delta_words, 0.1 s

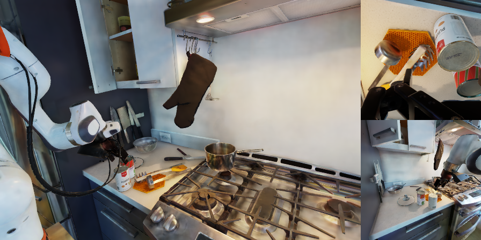R -331 389 788, 20 92 34, -89 2 46, 88. Camera 562, -2 25 97, 100 8 0

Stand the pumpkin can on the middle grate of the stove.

R left 12 down 12 away 12 tipaway 1
